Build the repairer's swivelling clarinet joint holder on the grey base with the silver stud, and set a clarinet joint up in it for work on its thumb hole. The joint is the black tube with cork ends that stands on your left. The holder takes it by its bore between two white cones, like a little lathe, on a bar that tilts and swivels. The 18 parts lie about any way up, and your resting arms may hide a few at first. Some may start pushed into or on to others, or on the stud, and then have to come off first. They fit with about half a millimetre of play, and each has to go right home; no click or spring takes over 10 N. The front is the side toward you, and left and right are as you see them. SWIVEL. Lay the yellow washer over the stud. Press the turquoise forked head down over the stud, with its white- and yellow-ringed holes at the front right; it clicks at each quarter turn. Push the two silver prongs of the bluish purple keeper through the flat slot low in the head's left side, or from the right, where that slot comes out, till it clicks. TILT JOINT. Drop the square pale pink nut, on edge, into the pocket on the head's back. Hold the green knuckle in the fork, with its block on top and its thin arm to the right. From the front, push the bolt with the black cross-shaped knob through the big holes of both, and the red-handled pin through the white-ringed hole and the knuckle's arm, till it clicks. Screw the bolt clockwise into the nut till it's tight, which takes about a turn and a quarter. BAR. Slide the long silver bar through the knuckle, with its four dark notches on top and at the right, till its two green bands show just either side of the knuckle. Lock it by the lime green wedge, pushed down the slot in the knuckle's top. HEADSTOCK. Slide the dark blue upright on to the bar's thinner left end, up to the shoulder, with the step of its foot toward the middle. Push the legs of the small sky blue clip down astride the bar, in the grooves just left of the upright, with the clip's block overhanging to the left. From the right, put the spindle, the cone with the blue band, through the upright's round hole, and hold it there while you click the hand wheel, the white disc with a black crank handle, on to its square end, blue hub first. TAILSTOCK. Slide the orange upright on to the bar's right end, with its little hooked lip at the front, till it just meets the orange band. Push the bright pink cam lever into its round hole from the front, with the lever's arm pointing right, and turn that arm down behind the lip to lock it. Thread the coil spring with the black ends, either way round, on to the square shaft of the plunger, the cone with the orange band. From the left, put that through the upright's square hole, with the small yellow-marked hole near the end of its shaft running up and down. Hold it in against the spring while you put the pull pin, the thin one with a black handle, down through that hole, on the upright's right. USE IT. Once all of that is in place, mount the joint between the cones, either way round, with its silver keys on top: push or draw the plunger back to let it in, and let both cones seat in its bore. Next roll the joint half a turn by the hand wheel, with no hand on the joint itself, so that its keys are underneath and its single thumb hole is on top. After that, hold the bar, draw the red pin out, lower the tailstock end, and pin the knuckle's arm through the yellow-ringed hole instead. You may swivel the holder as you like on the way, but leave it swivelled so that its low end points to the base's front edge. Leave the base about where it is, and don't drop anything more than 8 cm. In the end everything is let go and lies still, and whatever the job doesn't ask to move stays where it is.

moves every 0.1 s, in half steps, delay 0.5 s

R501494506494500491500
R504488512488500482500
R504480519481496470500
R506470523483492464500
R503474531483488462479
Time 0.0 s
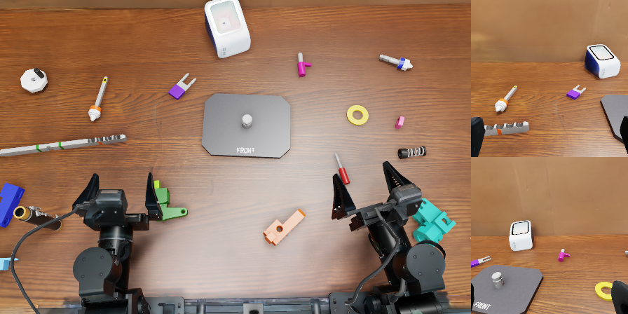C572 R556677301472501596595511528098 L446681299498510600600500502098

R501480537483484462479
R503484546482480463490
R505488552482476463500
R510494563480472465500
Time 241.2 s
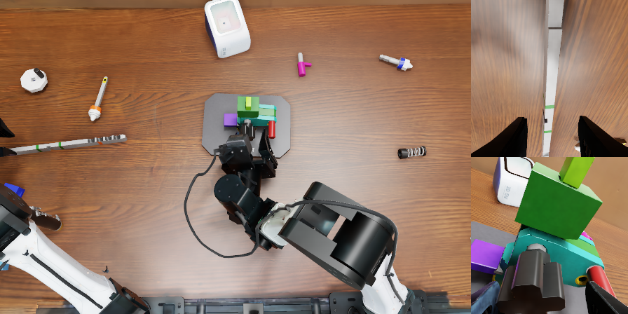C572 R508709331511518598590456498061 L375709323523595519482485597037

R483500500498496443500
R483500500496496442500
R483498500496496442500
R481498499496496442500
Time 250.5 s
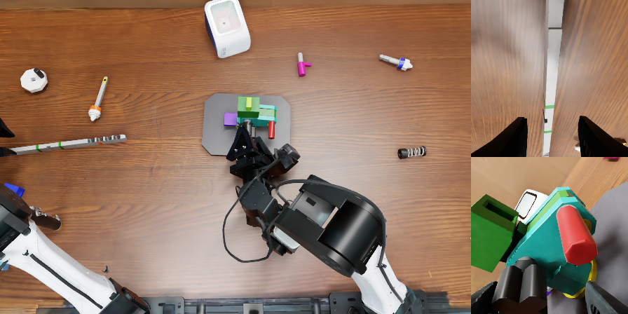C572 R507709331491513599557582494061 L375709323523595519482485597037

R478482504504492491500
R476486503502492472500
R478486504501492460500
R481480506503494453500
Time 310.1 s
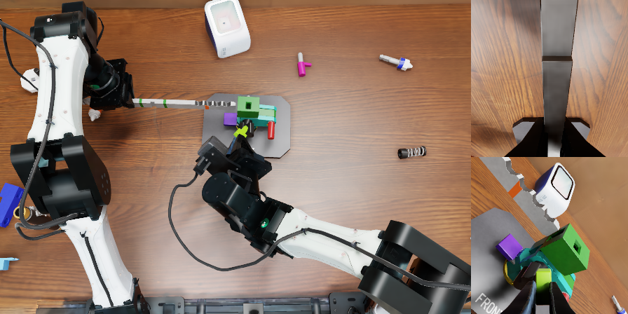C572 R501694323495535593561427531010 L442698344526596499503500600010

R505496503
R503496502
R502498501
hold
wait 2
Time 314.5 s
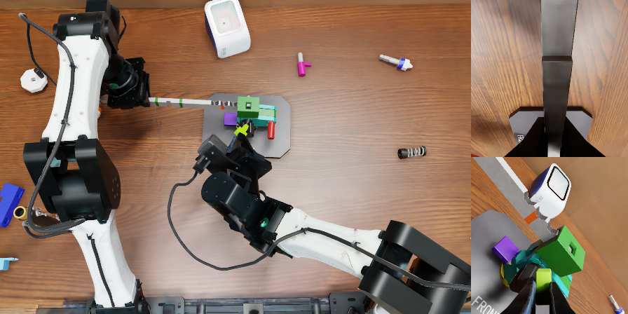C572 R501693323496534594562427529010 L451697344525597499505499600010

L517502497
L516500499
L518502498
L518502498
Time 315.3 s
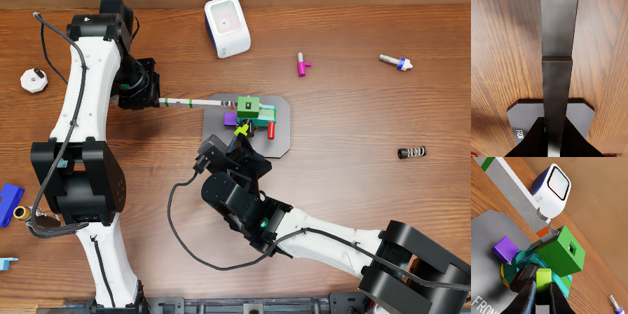C572 R501693323496534594562427529010 L456698344525597499505499600010

L518502498
L517502497
L516502499
L516502499
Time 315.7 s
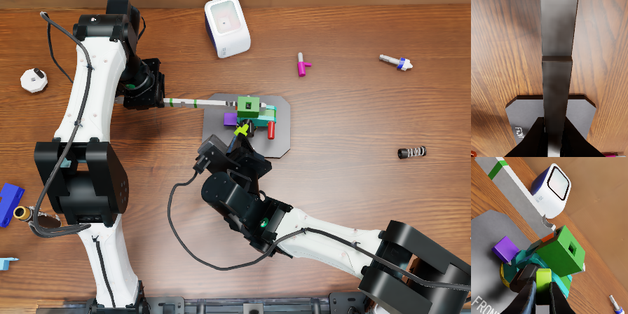C572 R501693323496534594562427529010 L458698344525597499505499600010

L518502498
L517502500
L518502498
L517502497
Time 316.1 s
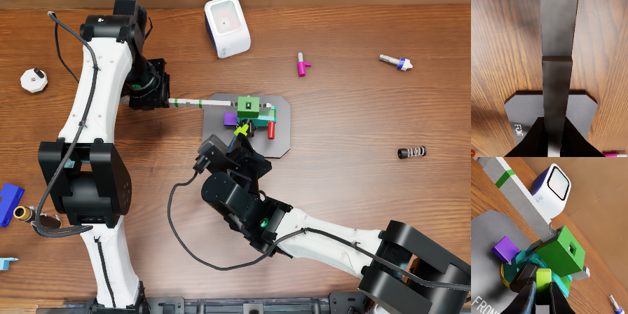C572 R501693323496534594562427529010 L461698344525597499505499600010

L516502499
L516502499
L518502498
L517502500
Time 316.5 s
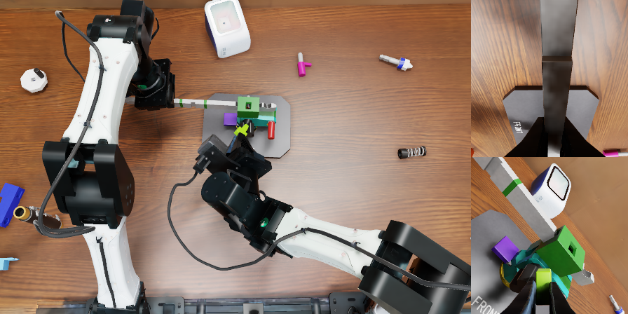C572 R501693323496534594562427529010 L464697344525597499505499600010

L518502498
L518502498
L516502499
L517502497
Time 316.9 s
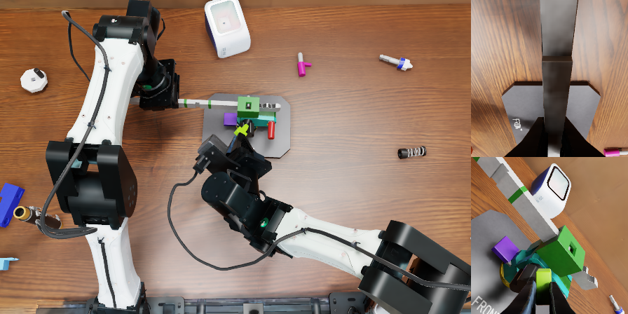C572 R501693323496534594562427529010 L466697344525597499504500600010

L518504498
L518504498
L518504498
L517504497
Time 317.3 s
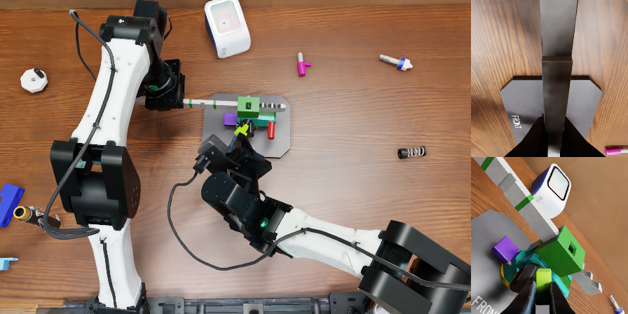C572 R501693323496534594562427529010 L469697343525597499505499600010

L516504499
L518504498
L518504498
L518504498
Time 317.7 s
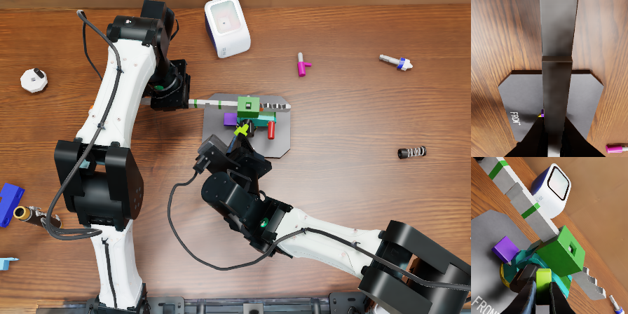C572 R501693323496534594562427529010 L471697343525597500505499600010

L518504498
L518504498
L517504500
L520504499
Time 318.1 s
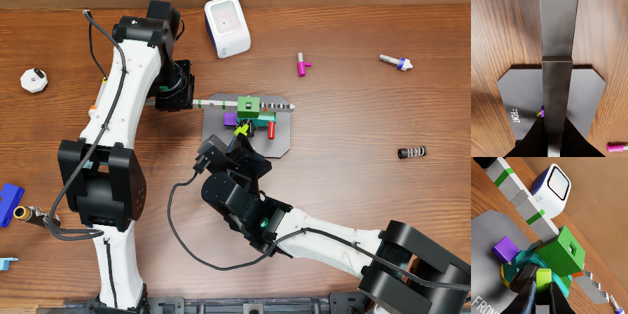C572 R501693323496534594562427529010 L474697343525597500504499600010

L522504500
L522504500
L522504500
L523504501
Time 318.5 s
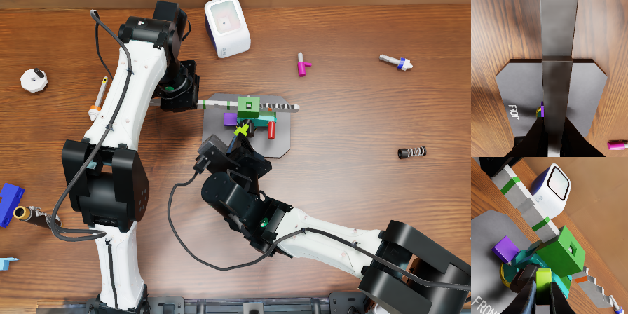C572 R501693323496534594562427529010 L476697343525597500504499600010

L523504501
L525504503
L525504503
L525504503
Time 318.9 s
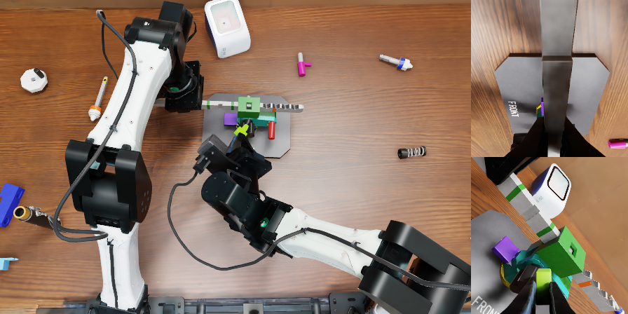C572 R501693323496534594562427529010 L478697343525597500503499600010

L527506504
L527506504
L527506504
L527506504
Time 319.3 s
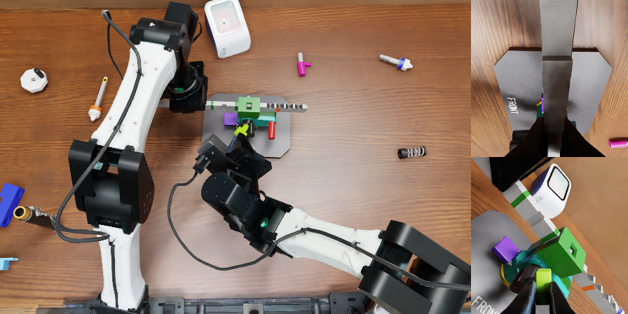C572 R501693323496534594562427529010 L480697342524597500503500600010

L528508505
L528508505498504496492
L531510504498504496492
L535510505499504494492
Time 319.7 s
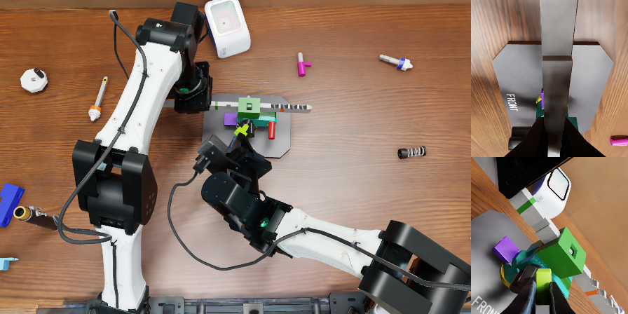C572 R501693323496534594562427529010 L483697342524597500503499600010

L537510503497504493492
L539510503496504495492
L537510503496502495492
L540510505497504493492
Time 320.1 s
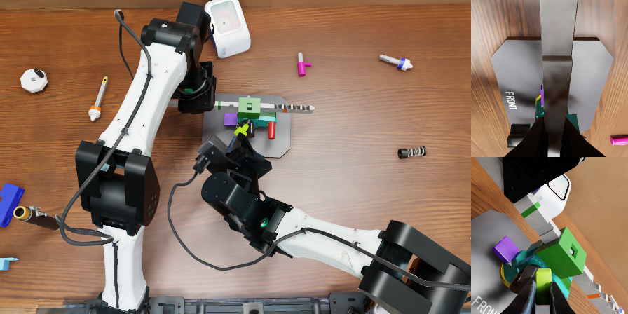C572 R501693323496534594562427529010 L484697342522597501503498600010

L540512505496502492492
L544512503496504492492
L544512503496504492492
L537512503496502492492
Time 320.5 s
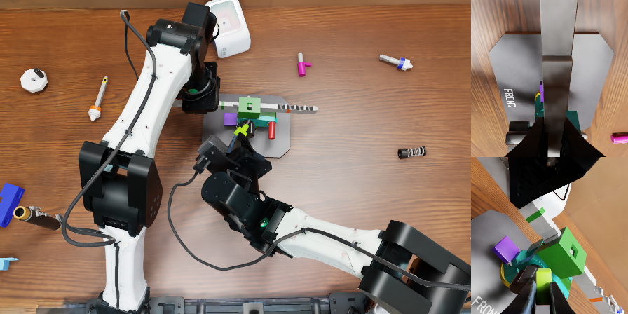C572 R501693323496534594562427529010 L486697342522598502503497600010

L532512503494504491492
L529512503494504491492
L529512503496504492492
L528512505496504492492
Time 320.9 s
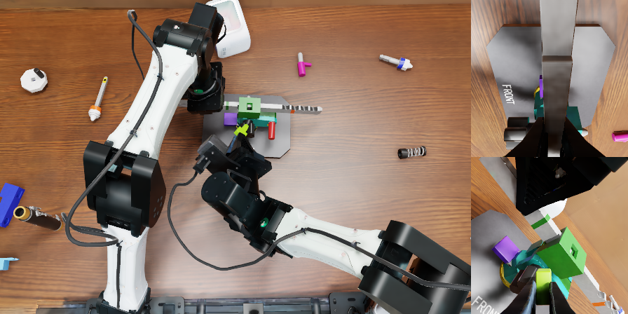C572 R501693323496534594562427529010 L488697342521598502503497600010

L521510502496502492492
L508508503
L498504503
L496504502
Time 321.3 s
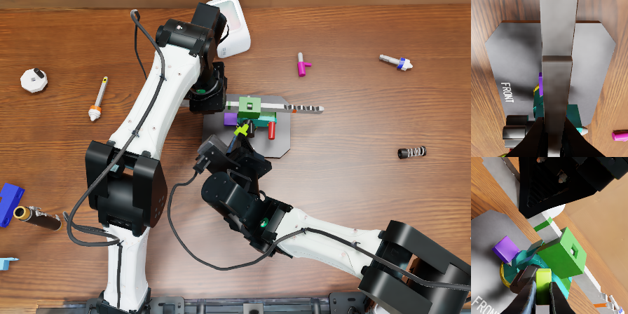C572 R501693323496534594562427529010 L490697342521598502503497600010

L496504502
L494504501
L496504499
L496504499
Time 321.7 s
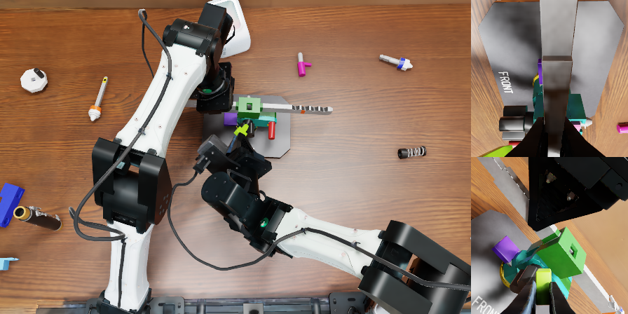C572 R501693323496534594562427529010 L494698342525597500505498600010

L497504498
L496504499
L497502498
L497504498
L496502499
L497502498
L496502499
L497502501
L497502501
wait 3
L493502503
L488500504
L488500504
L491500503
L493500503
L494500501
L494498501
L494500501
L494500501
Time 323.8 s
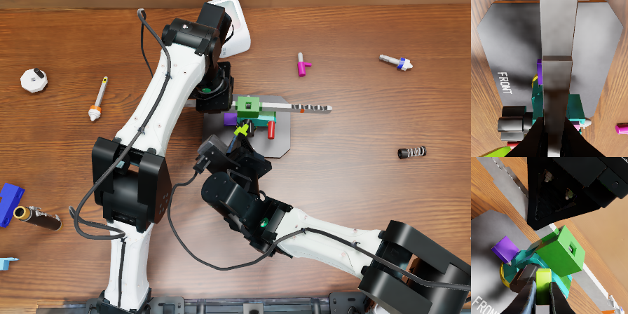C572 R501693323496534594562427529010 L493698343526597500505499600010

L494498501
L496498502
L499498502
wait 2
L502500501500500500522
L500500500500500500522
L500500500500500500516
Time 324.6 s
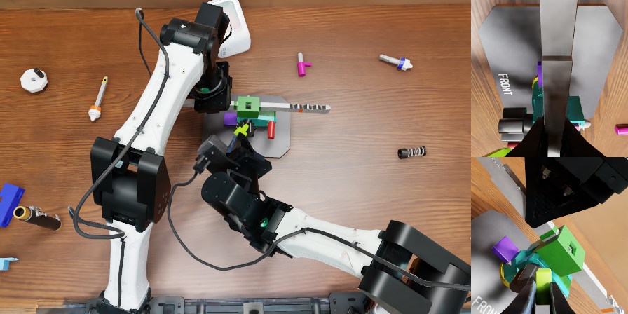C572 R501693323496534594562427529010 L492698343526597500504499600010

hold
hold
hold
hold
hold
